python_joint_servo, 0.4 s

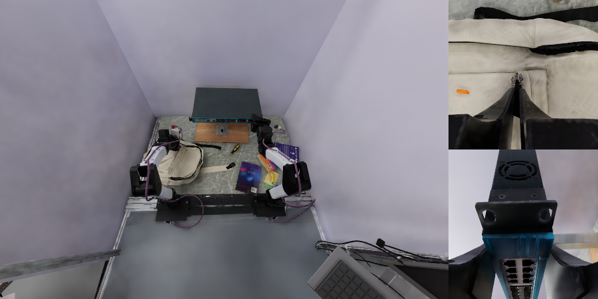R joints 13 84 48 34 16 90, 463 -208 294, 100 -4 -2, -2 1 -100, 43. L joints 5 83 52 -18 14 15, 364 304 109, 66 -19 -73, -27 -96 1, 6. Camera -180 12 975, 51 -3 -86, -2 -100 3
right.servo_j([0.230, 1.465, 0.843, 0.599, 0.271, 1.579])
right.gripper.move(0.043)
left.servo_j([0.084, 1.448, 0.899, -0.306, 0.239, 0.259])
left.gripper.move(0.006)

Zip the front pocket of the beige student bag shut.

right.servo_j([0.241, 1.407, 0.805, 0.569, 0.321, 1.573])
right.gripper.move(0.030)
left.servo_j([0.091, 1.440, 0.888, -0.306, 0.249, 0.263])
left.gripper.move(0.030)
